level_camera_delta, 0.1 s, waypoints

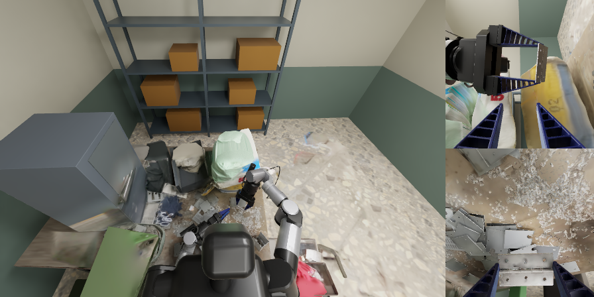R 132 1077 495, -24 95 -19, 84 11 -53, 57. L 45 1050 452, 82 0 57, 0 100 0, 38. Camera 1253, 1 72 69, 100 -1 0

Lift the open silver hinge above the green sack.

R488478501489518504497 L500501500500501501501
